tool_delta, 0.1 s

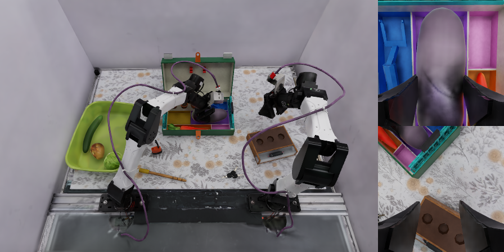R 296 781 552, -59 64 50, 72 12 69, 54. L 75 923 619, 71 70 -1, -1 -1 -100, 59. Camera 972, -2 86 52, 100 3 0

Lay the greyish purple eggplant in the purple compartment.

R500500500500500500501 L500500500500500500465
